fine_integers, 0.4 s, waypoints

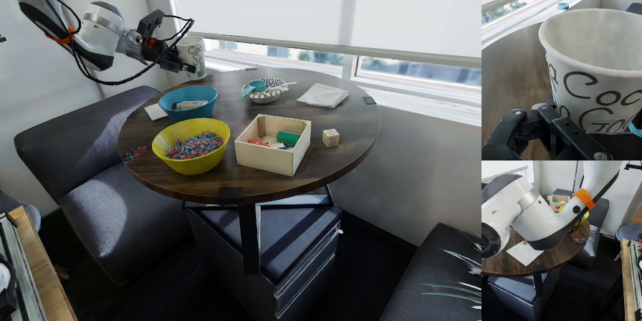R 720 163 118, 57 -73 -37, -81 -58 -8, 70. Camera 229 -579 370, 51 62 -60, 71 -70 -11
71992,16338,11802,20085,-10970,14168,7032

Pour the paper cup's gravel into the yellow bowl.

74512,18739,4298,20007,-9911,13943,6978
